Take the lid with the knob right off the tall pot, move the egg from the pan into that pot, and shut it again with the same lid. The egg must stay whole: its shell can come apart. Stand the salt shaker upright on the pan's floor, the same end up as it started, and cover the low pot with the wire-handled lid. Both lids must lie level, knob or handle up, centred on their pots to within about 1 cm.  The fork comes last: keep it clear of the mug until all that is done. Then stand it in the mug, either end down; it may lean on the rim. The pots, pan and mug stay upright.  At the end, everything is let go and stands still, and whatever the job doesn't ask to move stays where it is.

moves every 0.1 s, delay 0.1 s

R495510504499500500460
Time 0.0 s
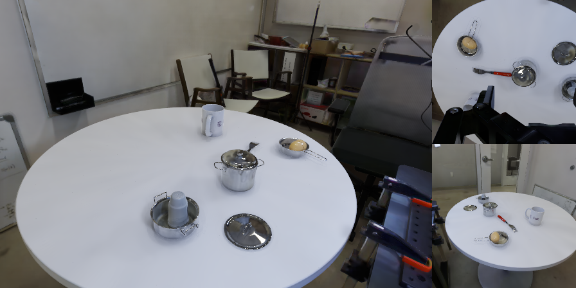C527 R560492365500598522456519412088e665434292

R490520507498499500460
R483531512498499500460
R479539516497498500462
R477541517496499500472
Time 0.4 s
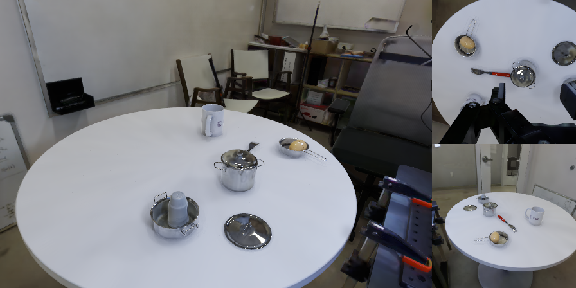C527 R557499366500598521457518412055e662432294

R477542519496499500482
R476542520496498500492
R476543520496498500500
R482531516497498500500
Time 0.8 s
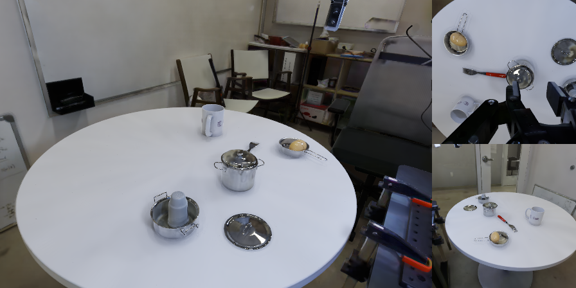C527 R551511371500599517458515411037e655427300

R483531517497498500500
R481532518497498500500
R479537520497498501500
R483530517
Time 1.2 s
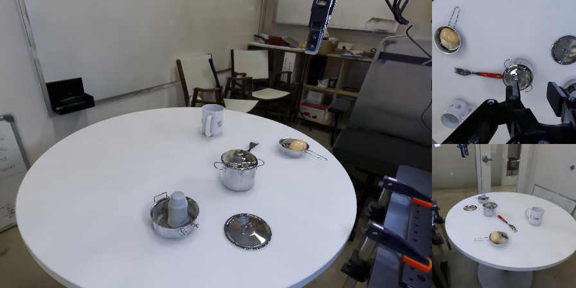C527 R546521374500599514459513410037e646424306

R482532517497498500500
R481534518497498500500
R478537520497498500500
R481528517497498500500
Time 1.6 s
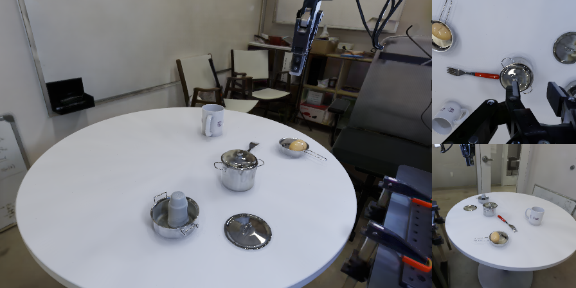C527 R542531377500599512460510409037e638422313

R480530519497498500500
R478532520497498500500
R475537522497498500500
R479529518497498500500
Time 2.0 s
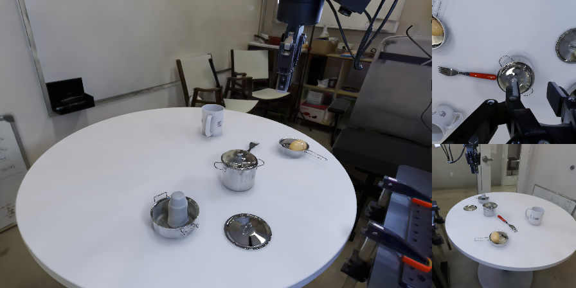C527 R537541380500600509461508408037e628421320

R479532519497498500500
R478534520497498501500
R476538521497498501500
R480531518497498501500
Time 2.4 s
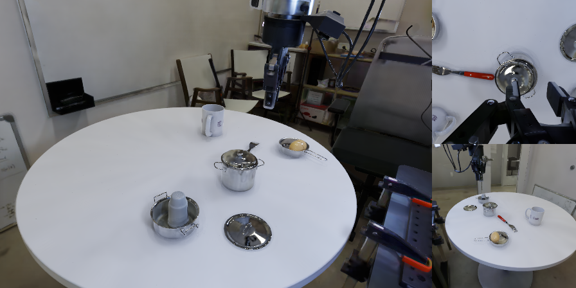C527 R533551384500600507463506407037e619423327

R479533517497498500500
R478536518496498501500
R476540519496498501500
R480531516497499501500
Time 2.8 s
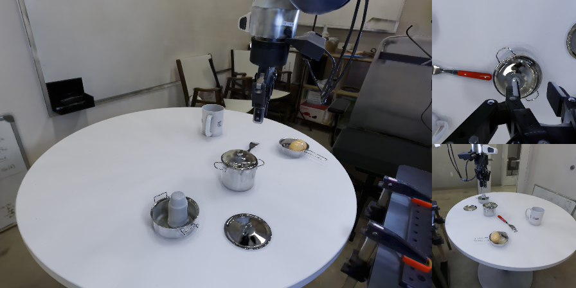C527 R529561387501600504464504407037e609426334

R482533516497499501500
R483532515497499501500
R483531514497499501500
R486524513
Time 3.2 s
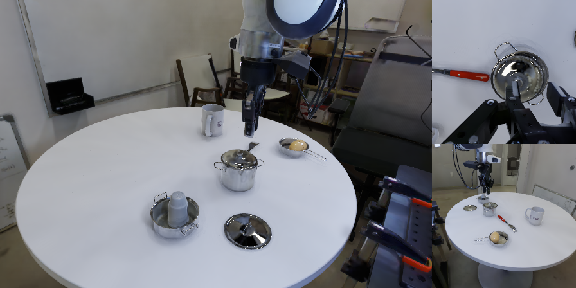C527 R526571389502600501465501406037e602430340

R488522511
R490518509
R492516508
R493514507
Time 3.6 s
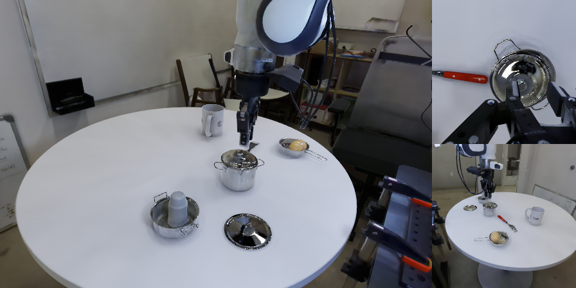C527 R524577390502600500465500406037e597433344

R493512507
R494508507
R494508507
R494508507
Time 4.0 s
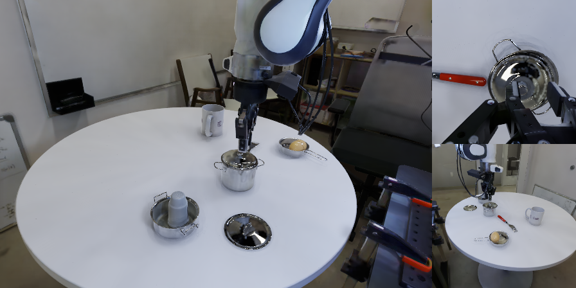C527 R524580390502600499465500406037e595434346

R495509507
R495508507
R495505507
R495503507
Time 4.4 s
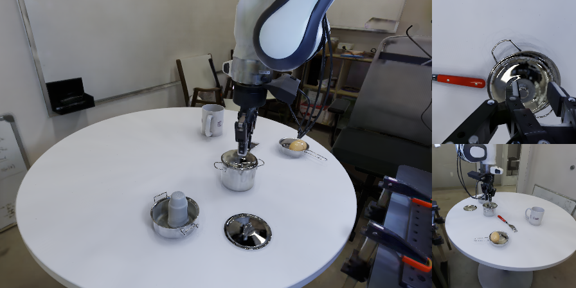C527 R524582390502600499465500406037e594435347

R495501507
R495500507
R495500507
R496500506
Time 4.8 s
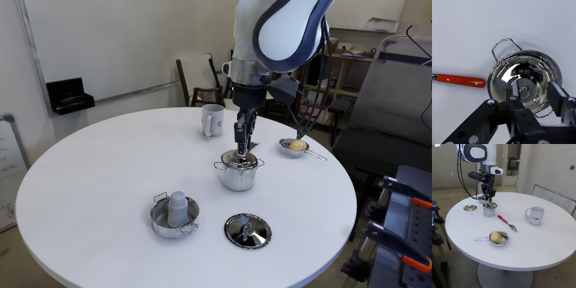C527 R523582391501600500465500406037e593436347

R497501504
R498501502
hold
hold
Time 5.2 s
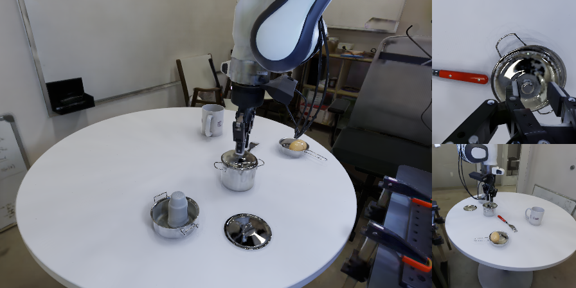C527 R522583392501600500465500406037e593436348

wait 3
R500502501
R499504502
R499507504
R498507504
R499507503
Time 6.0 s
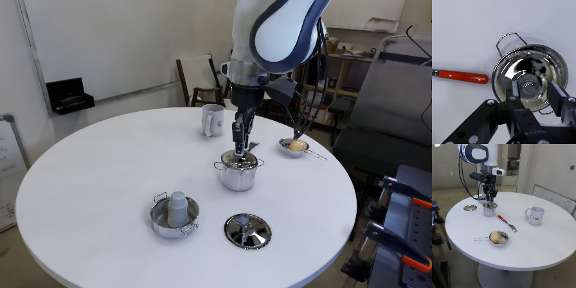C527 R522584393500600500465500406037e592437348

R500507501
R500505500
R500504500
hold
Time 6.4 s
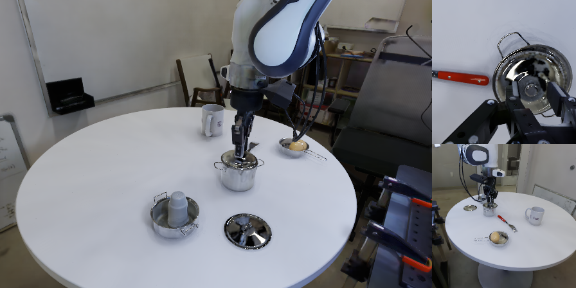C527 R522585393500600499465500406037e591438349

hold
hold
hold
R500500500500499500464
R500500500500499500464
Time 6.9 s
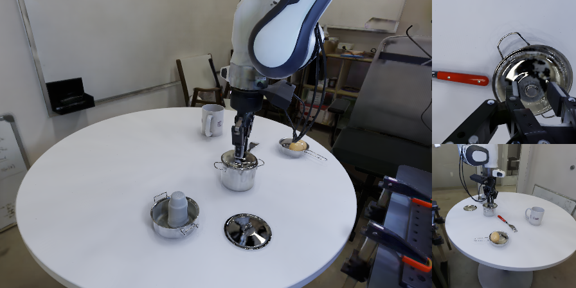C527 R522586393500600499465500406033e591438349

R500500500500500500468
R500499500500500500477
R500499500500500500486
R500499500500500500486
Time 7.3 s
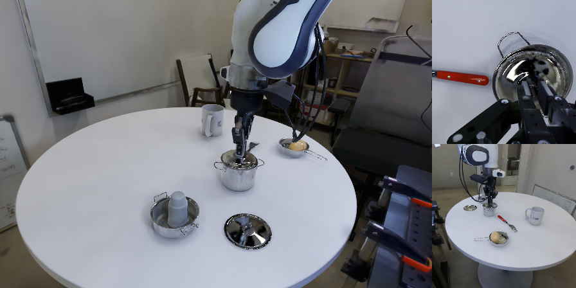C527 R522585393500600500466500406015e591438349

R500497500500500500486
R500495500
R501486500
R502477500
R513472508
R525468516
R529472516
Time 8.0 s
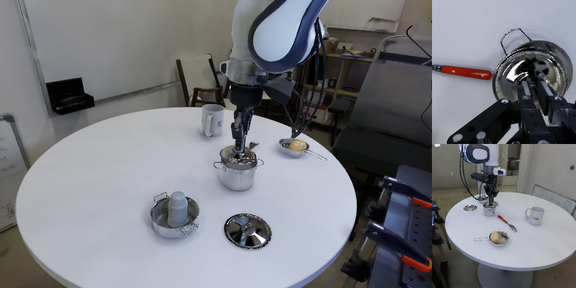C527 R522581396499600500466500406014e594436349

R536482519
R541492518
R544499519
R544506520
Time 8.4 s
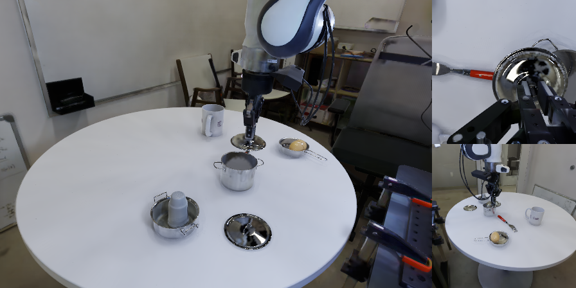C527 R532578405500600500466500406014e598435350

R541511521
R538515520
R532525518
R527532515
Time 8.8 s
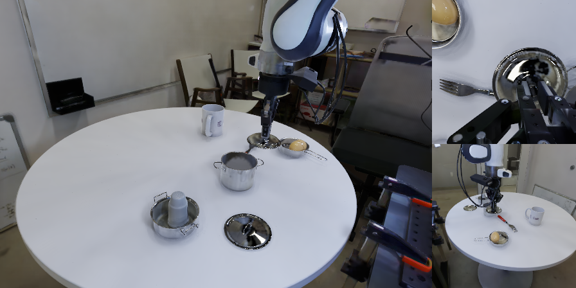C527 R543582413501600500466500406014e600436354

R520533510
R513533505
R507530502
R502526501
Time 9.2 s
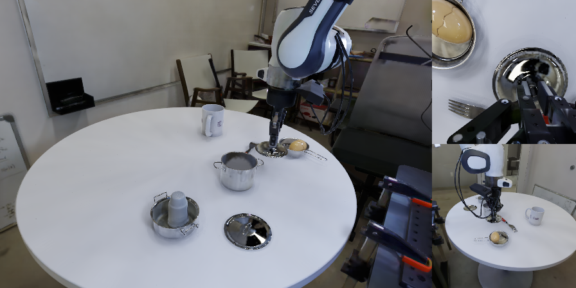C527 R549592416501600500466500406014e598440359

R500518502
R499514502
R499512502
R499511502
